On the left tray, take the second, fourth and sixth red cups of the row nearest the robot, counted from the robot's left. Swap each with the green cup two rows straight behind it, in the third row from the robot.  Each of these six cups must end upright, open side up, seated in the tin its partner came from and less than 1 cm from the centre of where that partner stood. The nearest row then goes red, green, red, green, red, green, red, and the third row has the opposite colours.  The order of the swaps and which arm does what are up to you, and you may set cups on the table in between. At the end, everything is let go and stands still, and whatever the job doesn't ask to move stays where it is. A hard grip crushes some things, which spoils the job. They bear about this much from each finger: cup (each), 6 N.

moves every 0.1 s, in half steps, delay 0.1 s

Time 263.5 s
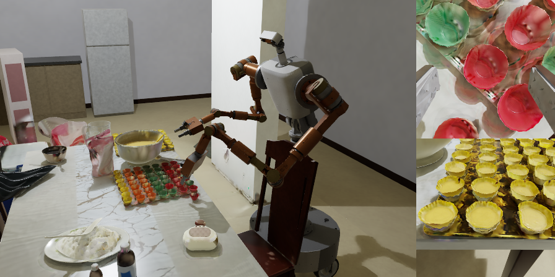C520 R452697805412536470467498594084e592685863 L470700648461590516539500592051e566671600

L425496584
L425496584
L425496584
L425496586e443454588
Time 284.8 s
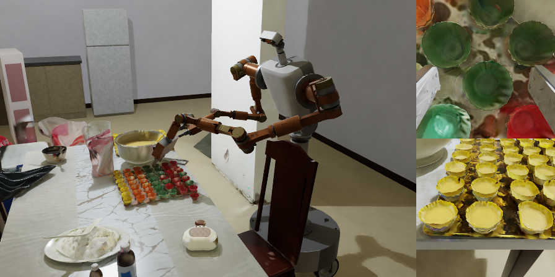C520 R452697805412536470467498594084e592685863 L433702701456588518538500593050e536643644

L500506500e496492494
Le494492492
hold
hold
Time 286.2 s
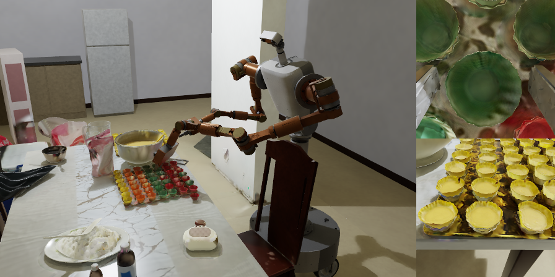C520 R452697805412536470467498594084e592685863 L433711702456588518538500593046e537645645

L499500497500500500495
hold
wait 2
L500486500
L500472500
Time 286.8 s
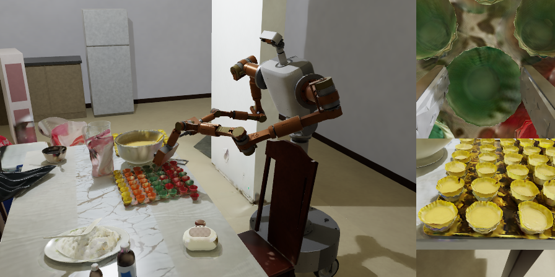C520 R452697805412536470467498594084e592685863 L433711702456588518538500592038e537643644

L500458500
L500452500
L498472499
L499492497
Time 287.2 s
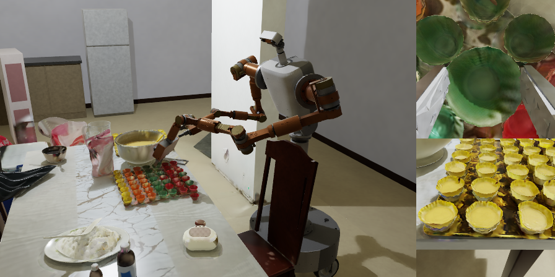C520 R452697805412536470467498594084e592685863 L433703702456588518538500592038e535641642

hold
hold
hold
hold
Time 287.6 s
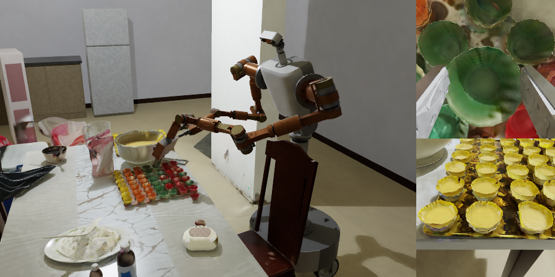C520 R452697805412536470467498594084e592685863 L433702702456588518538500592038e535641641

L526500511
L551502523
L581504535
L605502546
L582510533
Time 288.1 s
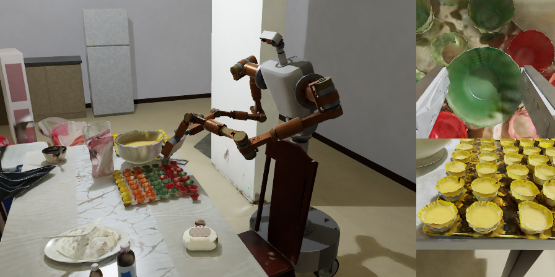C520 R452697805412536470467498594084e592685863 L446701708456588518538499593038e538647637

L554518521
L524528509
L506534502e503504497
L501530498e499498496
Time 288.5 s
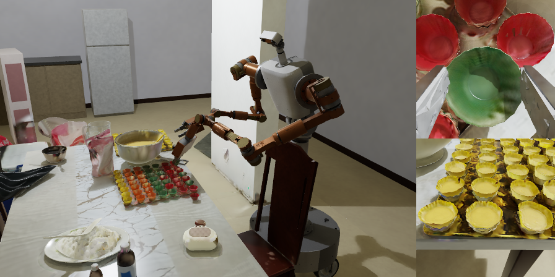C520 R452697805412536470467498594084e592685863 L457706713456588519538500592038e542653635

L499524497
L500514500
L502508501
L500504500500500500513
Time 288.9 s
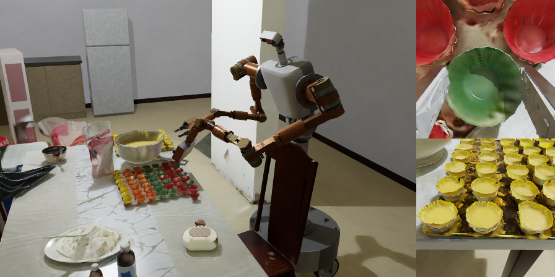C520 R452697805412536470467498594084e592685863 L457710712457588519538499592038e542654635

L500502500500500500513
Le493490495
Le493490495
hold
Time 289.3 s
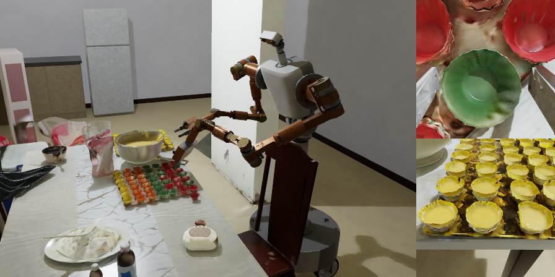C520 R452697805412536470467498594084e592685863 L457711713457588518538500592051e542653634

hold
hold
hold
L500480500
L500458500
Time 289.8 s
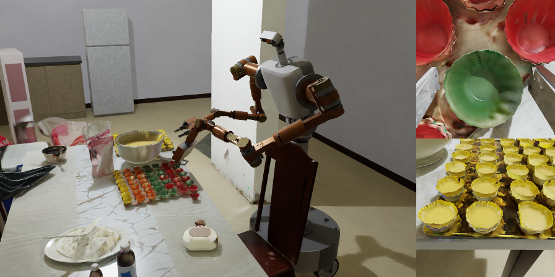C520 R452697805412536470467498594084e592685863 L457710712456588518538500592051e542653633

L506460477
L515472452
L526482422
L533488401
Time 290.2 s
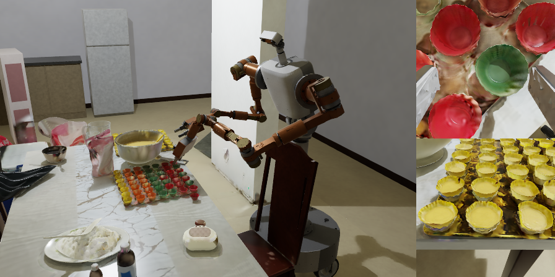C520 R452697805412536470467498594084e592685863 L459702705456588518539500592051e542652626

L535498391
L536502392
L536502392
L536502394e554524420
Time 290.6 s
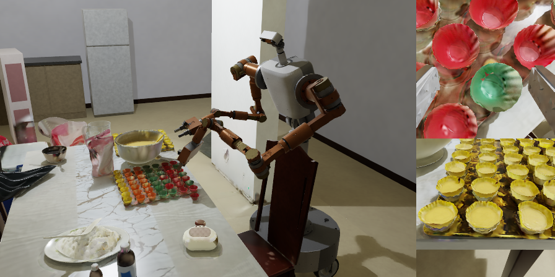C520 R452697805412536470467498594084e592685863 L466701683456588518538500592051e549656605

L536504394e559524423
L538506393
L538504393
L536502394
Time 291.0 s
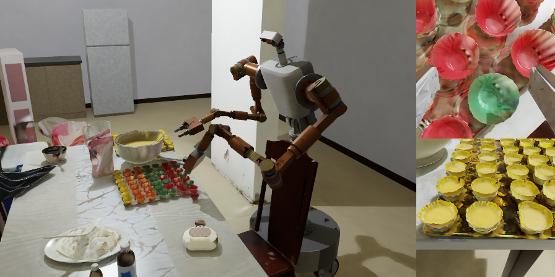C520 R452697805412536470467498594084e592685863 L474702660456588518538500593051e562659587

L538502395
L538502395e570500434
L528506421e556504456
L519512452
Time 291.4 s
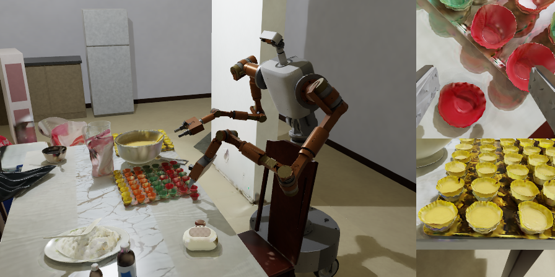C520 R452697805412536470467498594084e592685863 L482702638456588518538500593051e575659572

L510518478
L504522495
L500516500
L499510502
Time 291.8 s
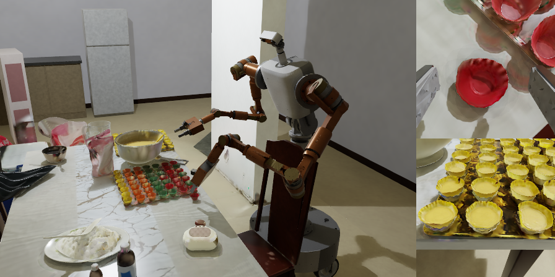C520 R452697805412536470467498594084e592685863 L484705634456588518538499593051e580659569

L501504503
hold
hold
hold
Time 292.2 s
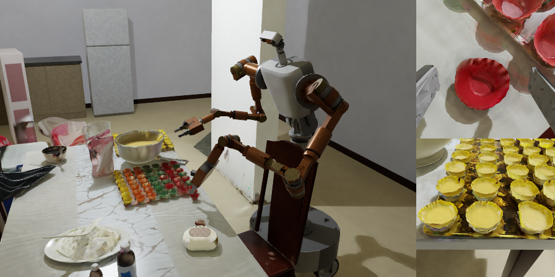C520 R452697805412536470467498594084e592685863 L484706634456588518538499593051e580660569

L500518500
L500534500
L502532501
L502526501
L500516500
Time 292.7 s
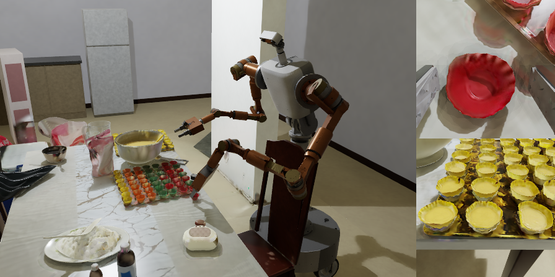C520 R452697805412536470467498594084e592685863 L484711634456588518538499593051e581661570

L500510500
L500504500500500500485
L500500500500500500485
L502500501500500500495
